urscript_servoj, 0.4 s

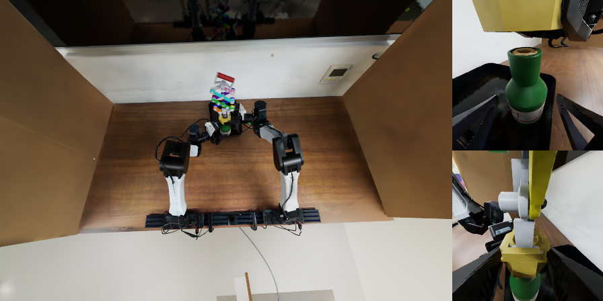R joints 11 135 89 31 -69 -13, 507 13 166, 16 98 -9, 99 -16 1, 61. L joints -9 134 65 53 50 15, 494 43 71, 49 -85 -19, -87 -50 -1, 89. Camera 28 26 910, 37 0 -93, -4 -100 -1
servoj([0.1983, 2.3492, 1.5567, 0.5396, -1.2074, -0.2239]) # right
rq_move(94) # right
servoj([-0.1533, 2.3402, 1.1301, 0.9255, 0.8774, 0.2545]) # left
rq_move(18) # left

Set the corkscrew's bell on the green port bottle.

rq_move(203) # right
servoj([-0.1706, 2.3607, 1.1620, 0.9196, 0.8550, 0.2433]) # left
rq_move(16) # left
